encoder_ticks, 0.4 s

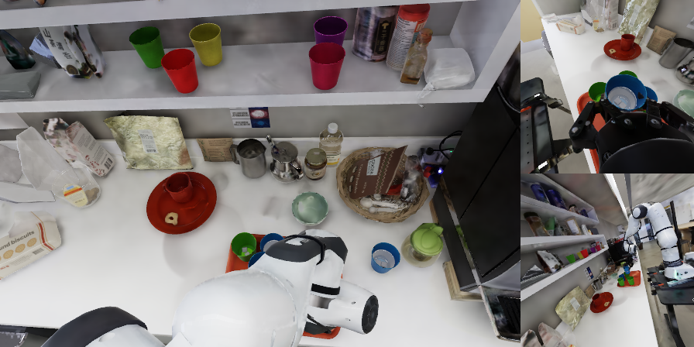R joints -15 9 -21 -147 71 120 29, 421 -97 162, 42 67 -61, 85 -53 0, 68. Camera 138 -199 1029, 56 12 -82, 7 -99 -11
1873,2147,1814,380,2855,3412,2379,68

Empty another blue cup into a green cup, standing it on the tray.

1882,2146,1810,379,2855,3413,2390,29
